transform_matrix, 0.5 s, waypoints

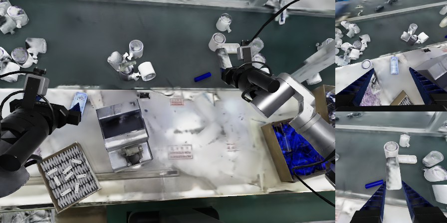R 543 -152 63, 71 12 -70, 17 -99 1, 45. L 379 411 152, 68 -15 -72, -21 -98 0, 103. Camera 144 212 824, 28 -16 -95, -5 -99 15
right matrix: 0.684 0.171 0.709 0.543 0.126 -0.985 0.117 -0.152 0.718 0.009 -0.696 0.063; gripper: 0.045
left matrix: 0.699 -0.215 0.682 0.379 -0.155 -0.977 -0.148 0.411 0.698 -0.002 -0.716 0.152; gripper: 0.103

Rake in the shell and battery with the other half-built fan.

right matrix: 0.689 0.112 0.716 0.574 0.081 -0.994 0.077 -0.169 0.720 0.005 -0.694 0.063; gripper: 0.000
left matrix: 0.699 -0.214 0.682 0.379 -0.155 -0.977 -0.148 0.411 0.698 -0.003 -0.716 0.152
